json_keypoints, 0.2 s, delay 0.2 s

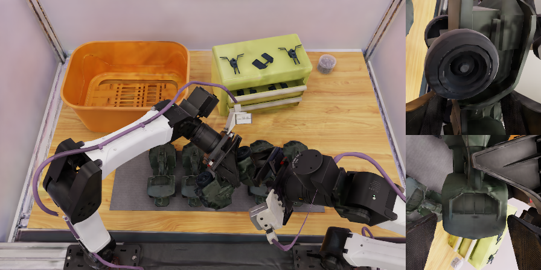R 148 -104 246, 35 69 -63, 43 48 76, 83. L 148 -43 210, -44 -79 -43, -55 -13 82, 59. Camera -183 21 969, 51 2 -86, 1 -100 -1
{"right": {"points": [105.5, -187.0, 322.4, 125.7, -129.2, 207.0, 169.9, -79.3, 286.0]}, "left": {"points": [201.1, 51.8, 260.9, 126.4, -48.3, 242.5, 170.2, -37.7, 177.3]}}

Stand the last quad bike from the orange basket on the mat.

{"right": {"points": [113.8, -182.8, 318.1, 134.8, -123.0, 203.6, 177.4, -73.1, 285.3]}, "left": {"points": [201.1, 51.9, 261.0, 137.6, -45.6, 225.9, 159.0, -40.4, 194.1]}}
